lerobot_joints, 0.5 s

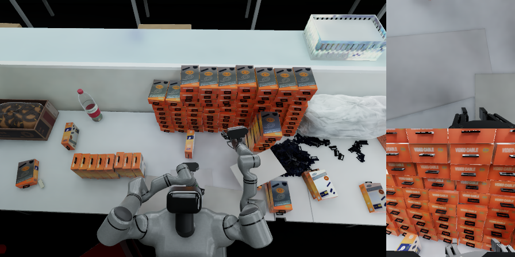R joints 29 120 -68 -107 -162 -78 174, 521 -223 277, 80 13 -59, 15 -99 -1, 66. L joints -52 -127 124 76 140 84 -242, 240 -49 56, -2 -20 -98, -15 -97 20, 27. Camera -129 -41 1372, 52 2 -85, 1 -100 -2
{"right_j1.pos": 29.5, "right_j2.pos": 120.2, "right_j3.pos": -67.9, "right_j4.pos": -107.4, "right_j5.pos": -162.4, "right_j6.pos": -78.5, "right_j7.pos": 174.1, "right_grip.pos": 100, "left_j1.pos": -51.8, "left_j2.pos": -126.5, "left_j3.pos": 123.7, "left_j4.pos": 75.7, "left_j5.pos": 139.8, "left_j6.pos": 83.8, "left_j7.pos": -242.0, "left_grip.pos": 41}

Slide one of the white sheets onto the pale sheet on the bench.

{"right_j1.pos": 29.5, "right_j2.pos": 120.2, "right_j3.pos": -67.9, "right_j4.pos": -107.4, "right_j5.pos": -162.4, "right_j6.pos": -78.5, "right_j7.pos": 174.1, "right_grip.pos": 100, "left_j1.pos": -55.3, "left_j2.pos": -125.6, "left_j3.pos": 130.4, "left_j4.pos": 72.4, "left_j5.pos": 135.7, "left_j6.pos": 77.4, "left_j7.pos": -246.7, "left_grip.pos": 40}
